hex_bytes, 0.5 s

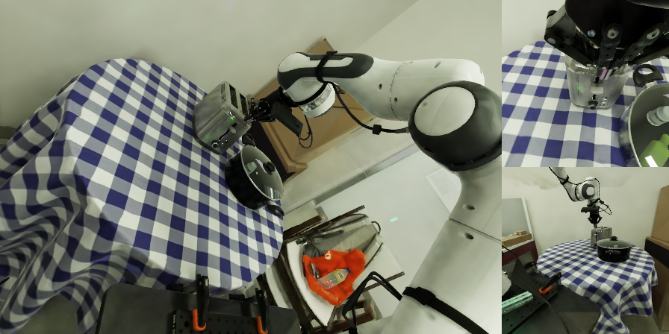R 350 346 813, -5 98 19, 97 0 25, 1. Camera 553, 48 45 75, 68 -73 0

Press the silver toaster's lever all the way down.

7F98138007FA800800FFE
